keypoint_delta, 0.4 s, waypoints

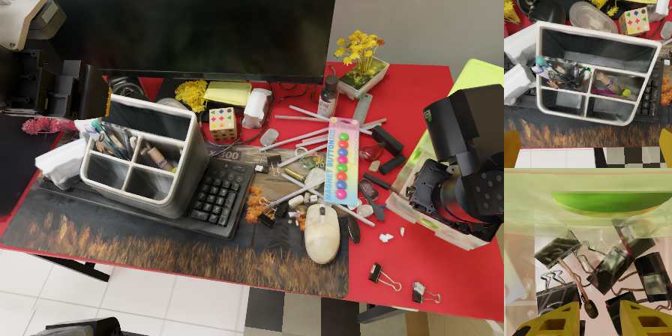R 249 430 190, 27 89 36, 81 -1 -58, 23. L -261 256 266, 8 89 44, 99 -1 -16, 93. Camera 558, -7 85 52, 100 8 0

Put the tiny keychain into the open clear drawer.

R495443490497499503505499498 L500500500
